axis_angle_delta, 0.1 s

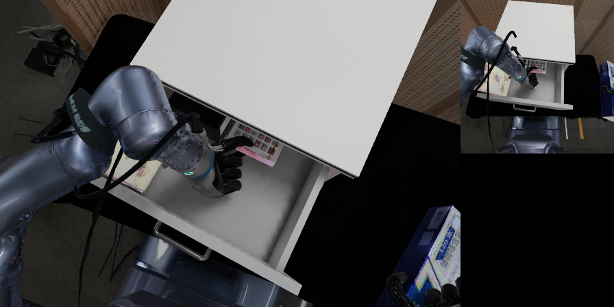R 279 -303 605, 24 7 -97, 40 90 17, 51, tips -9 95 121, -21 136 143, -21 85 84, -35 80 71, -51 87 61. L 424 -24 478, 78 -54 -31, -33 6 -94, 17, tips -16 105 107, -6 122 135, 6 84 83, 22 84 71, 39 90 64. Camera 267 -44 1050, 22 8 -97, 35 -94 0

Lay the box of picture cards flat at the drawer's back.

right gripper: 3.2; thumb: 0.0 0.0 0.0; index: 0.0 0.0 0.0
left position: 1.5 0.3 -0.9; rotation: 0.05 -1.00 0.02 1.6; gripper: 2.0; thumb: 0.0 0.0 0.0
